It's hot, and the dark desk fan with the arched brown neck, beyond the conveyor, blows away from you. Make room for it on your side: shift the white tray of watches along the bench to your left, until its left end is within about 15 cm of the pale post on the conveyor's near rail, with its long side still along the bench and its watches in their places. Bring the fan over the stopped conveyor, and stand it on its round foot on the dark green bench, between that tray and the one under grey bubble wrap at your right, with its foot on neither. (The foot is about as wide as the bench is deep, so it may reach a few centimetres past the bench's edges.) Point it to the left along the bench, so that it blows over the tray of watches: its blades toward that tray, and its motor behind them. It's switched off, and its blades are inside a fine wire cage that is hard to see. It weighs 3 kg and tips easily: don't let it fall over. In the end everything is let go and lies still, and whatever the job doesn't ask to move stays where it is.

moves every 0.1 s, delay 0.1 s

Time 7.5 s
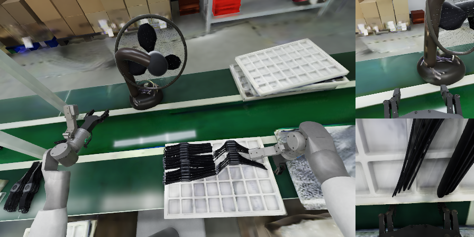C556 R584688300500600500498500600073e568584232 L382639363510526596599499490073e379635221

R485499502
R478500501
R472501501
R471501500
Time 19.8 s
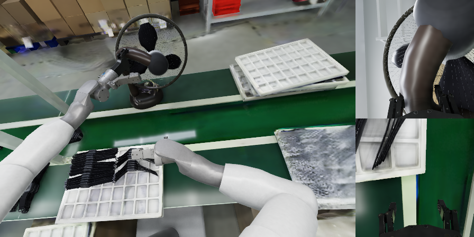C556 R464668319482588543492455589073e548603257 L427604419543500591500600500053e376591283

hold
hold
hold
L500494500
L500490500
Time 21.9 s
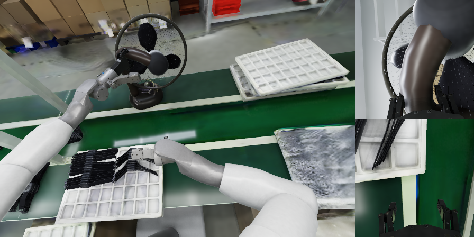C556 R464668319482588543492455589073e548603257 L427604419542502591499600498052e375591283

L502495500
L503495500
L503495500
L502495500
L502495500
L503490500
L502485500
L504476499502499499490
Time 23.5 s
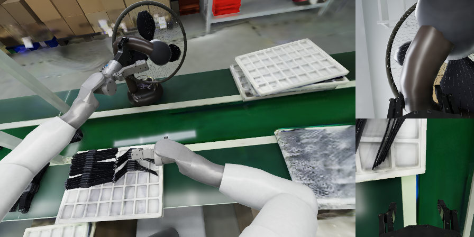C556 R464668319482588543492455589073e548603257 L433591417525499597501600501053e377591283

L518499493502497501490
L514497495502496501490
L513496495502496501490
L514495495503498502490
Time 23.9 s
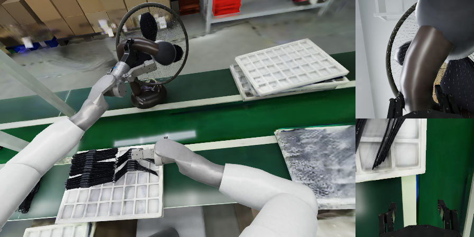C556 R464668319482588543492455589073e548603257 L438592416518500598502600500053e382592283

L513496495503499502490
L511497496502498502490
L511496496502497502490
L512495496503498502490
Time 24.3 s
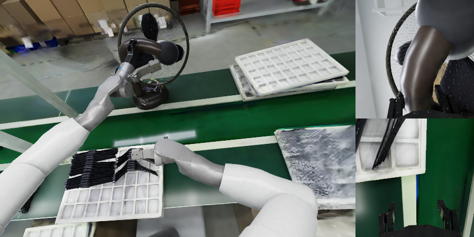C556 R464668319482588543492455589073e548603257 L440592415514500599502600500053e386592283

L510494497503500502490
L508493497503501502490e500495502
L505493498503501502490e498495502
L505491499503501503490
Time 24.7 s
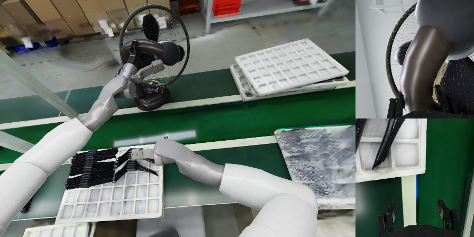C556 R464668319482588543492455589073e548603257 L442594414512501599503600499053e388592284

L504487499504501502490
L503487499504501502490
L503489499504501502490
L504490499504501502490
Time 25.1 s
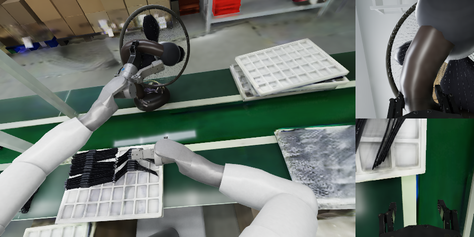C556 R464668319482588543492455589073e548603257 L442594414512501599502600499053e387591284

L505490499504501502490
L505490499504501502490
L505490498503501502490
L505490498503501502490
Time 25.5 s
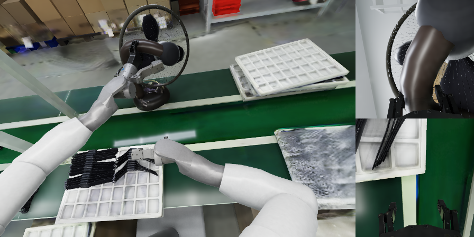C556 R464668319482588543492455589073e548603257 L442594414512501599502600499053e387591284

L506490498503501502490
L505491499503501502490
L505491499503501502490
L505491498503501502490
L506494498503501502490
L506497498503501502490
L506503499502501502490
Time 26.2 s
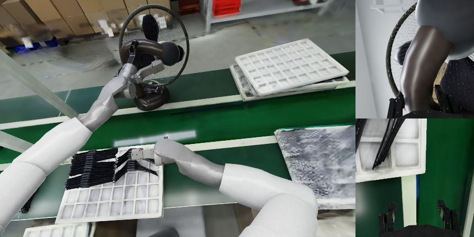C556 R464668319482588543492455589073e548603257 L442594414512500599502600499053e387591284

L505508498502501502490
L505513498502501502490
L505514498502501502490
L505513497502502502490
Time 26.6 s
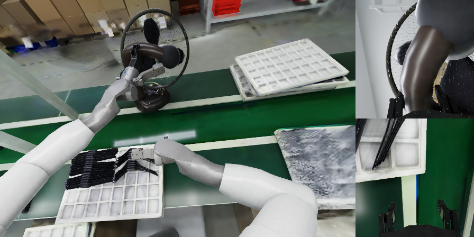C556 R464668319482588543492455589073e548603257 L442599414511501599502600499053e388593283

L505511496502502502490
L504508493502501502490
L502508492
L502509492
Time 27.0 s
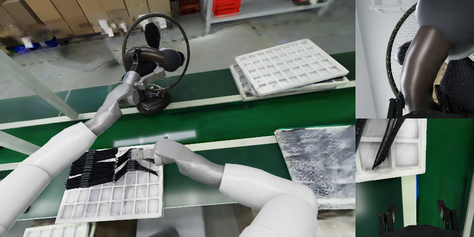C556 R464668319482588543492455589073e548603257 L442602413512500599502600500053e388595282

L501509493e491501499
L500510492499501502490e490500500
L500511492498501503490
L499510494499501503490
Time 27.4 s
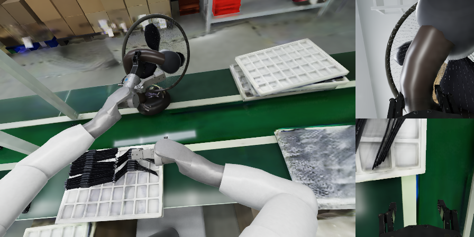C556 R464668319482588543492455589073e548603257 L442603411512499599502600500053e386595282

L499510495
L499511495
L499511496
L499510497
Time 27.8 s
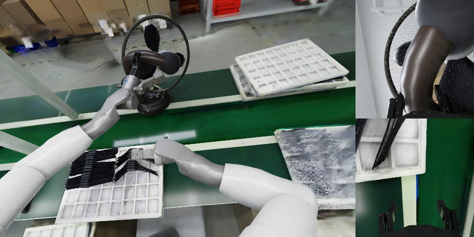C556 R464668319482588543492455589073e548603257 L442604409513499599502600500053e384596282

L499510498
L499510498
L499510498
L499510498
L498509499
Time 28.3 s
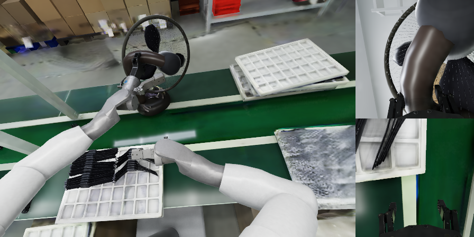C556 R464668319482588543492455589073e548603257 L442604409514499599501600501053e384596281

L498508500
L498508500
L498507500
L498507500
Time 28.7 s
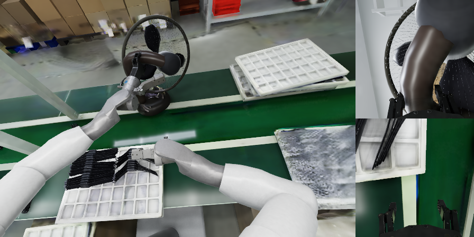C556 R464668319482588543492455589073e548603257 L442604409514499599500600501053e384596281

L498507500
L498506500
L498506500
L498506500
L499505500
L499505500
L499505500
L499505500
L499505500
L499505500
L499505500
L499505500
L499505500
L499505500
L499505500498499500520
L499505500498499500520
L500504500498500499517
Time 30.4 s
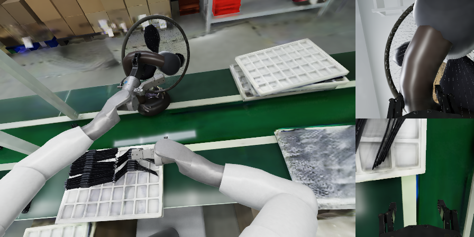C556 R464668319482588543492455589073e548603257 L442604409513498599499600502061e384596281

L501504500498500499505
L501502500
hold
hold
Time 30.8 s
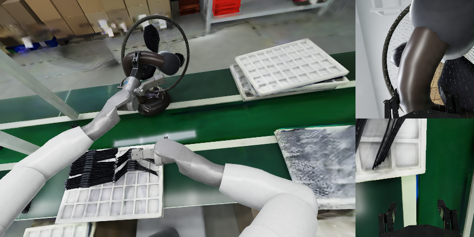C556 R464668319482588543492455589073e548603257 L441605409513500599499600500071e383596281

L500498497
L500497495
L501496486
L501498478
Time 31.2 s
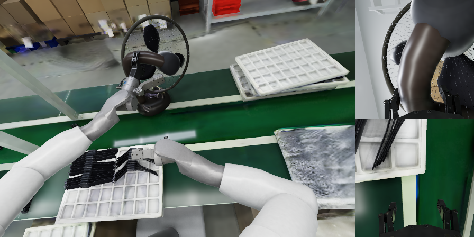C556 R464668319482588543492455589073e548603257 L440605408512500599499600500071e381597281

L499499469
L496499464
L498500472
L492500476500502497500
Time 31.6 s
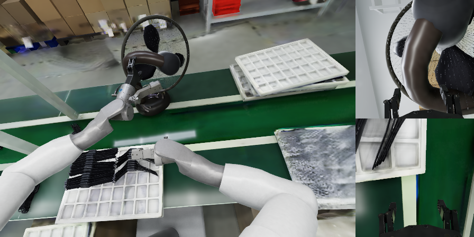C556 R464668319482588543492455589073e548603257 L438604397512500599499600500071e372600277

L484499474500501494500
L481499476500500494500
L478499480500501492500
L472498483499501489500
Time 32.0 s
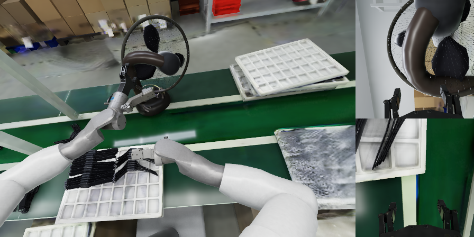C556 R464668319482588543492455589073e548603257 L431605388512500599506600499071e362603272

L469499486499500488500
L470498489500500486500
L467499491499500485500
L473499494499499489500
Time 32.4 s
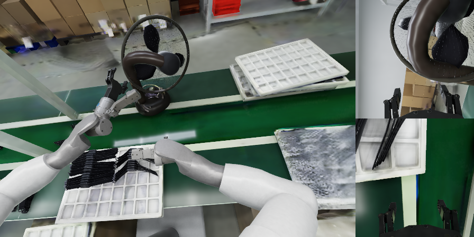C556 R464668319482588543492455589073e548603257 L418605383512500599524597497071e353607263

L473498496500499488500
L471498496499500484500
L474499497499500489500
L475497497500500489500
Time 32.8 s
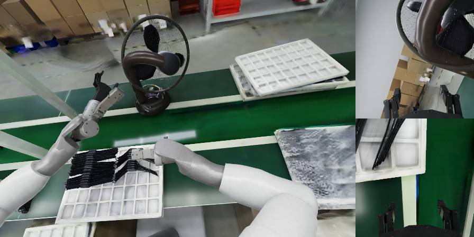C556 R464668319482588543492455589073e548603257 L406606382511501599542591495071e348609256

L471498497500500485500
L474498498500499489500
L474499497500499489500
L471498496500500486500
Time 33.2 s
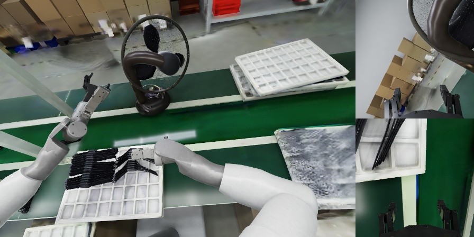C556 R464668319482588543492455589073e548603257 L395606381510500599556582494071e344611250

L474498497500499490500
L474498498499499489500
L473498497499500486500
L474497498500499489500
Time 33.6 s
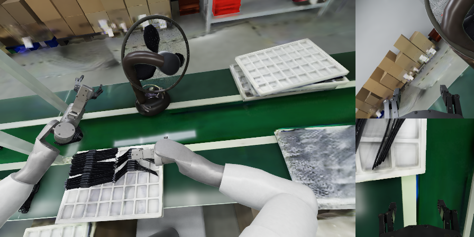C556 R464668319482588543492455589073e548603257 L384606381509500600570571493071e341611244

L479499498500499491500
L481499498500500491500
L481499498500500492500
L485499499500500494500
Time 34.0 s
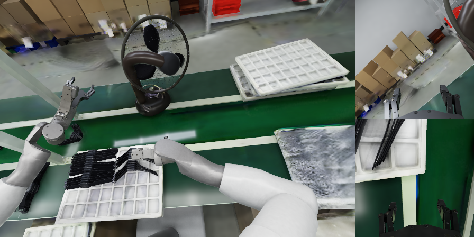C556 R464668319482588543492455589073e548603257 L375606380509500600580560493071e339611240

L489499499500500495500
L494498499
L495498499500500498500
L495498499500500497500
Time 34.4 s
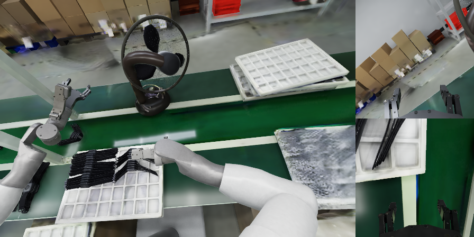C556 R464668319482588543492455589073e548603257 L371606380508500600583555493071e338611239

L494498499500500497500
L494499499500500497500
L493498499501500497500
L496498499
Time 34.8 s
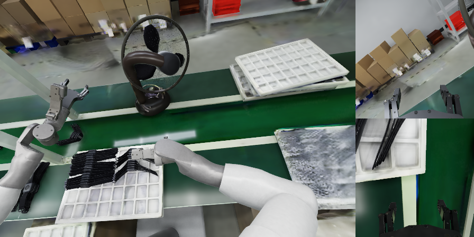C556 R464668319482588543492455589073e548603257 L368606380508501600585552493071e337611238

L499498499
L501498499
L501498500
L502498500
L502498500
L502498500
L502498500
L501498500
